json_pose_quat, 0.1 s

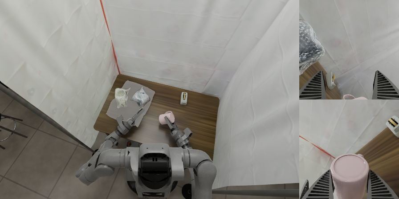R 361 -124 134, 90 41 -14, 13 -57 -81, 85. L 430 83 151, 66 -71 22, -45 -14 88, 119. Camera -136 22 1375, 48 0 -88, 1 -100 0
{"right": {"position": [0.361, -0.124, 0.134], "rotation": [0.418, -0.729, 0.198, -0.504], "gripper": 0.085}, "left": {"position": [0.430, 0.083, 0.151], "rotation": [0.650, 0.615, 0.097, 0.436], "gripper": 0.119}}

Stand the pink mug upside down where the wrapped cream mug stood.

{"right": {"position": [0.353, -0.123, 0.131], "rotation": [0.356, -0.764, 0.152, -0.517], "gripper": 0.044}, "left": {"position": [0.432, 0.085, 0.152], "rotation": [0.650, 0.613, 0.099, 0.438], "gripper": 0.120}}
